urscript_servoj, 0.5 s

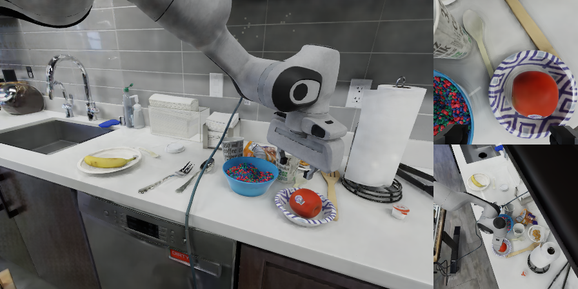R joints -7 33 -13 -92 12 124 39, 657 -210 131, 2 5 -100, -33 -94 -5, 69. Camera 137 -371 400, 72 58 -38, 64 -77 1
servoj([-0.1258, 0.5821, -0.2325, -1.6088, 0.2122, 2.1675, 0.6817])
rq_move(30)

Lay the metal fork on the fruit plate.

servoj([0.0094, 0.3765, -0.2288, -1.8786, 0.1501, 2.2406, 0.7646])
rq_move(127)
